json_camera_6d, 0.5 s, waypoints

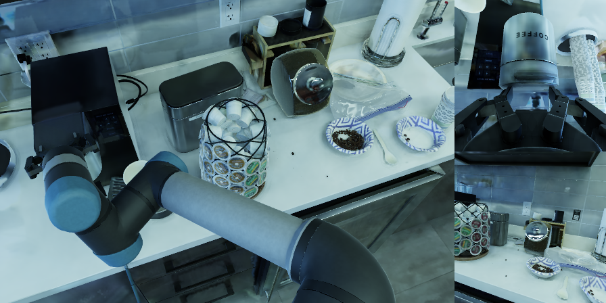R -359 -14 793, -45 -34 83, -86 41 -30, 62. Camera 982, 0 -58 -81
{"arm": {"position": [-0.359, -0.014, 0.793], "rotation": [0.233, 0.848, 0.477, -0.863, 0.406, -0.300], "gripper": 0.062}}

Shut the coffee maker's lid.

{"arm": {"position": [-0.359, -0.024, 0.778], "rotation": [0.234, 0.847, 0.477, -0.865, 0.405, -0.295], "gripper": 0.062}}
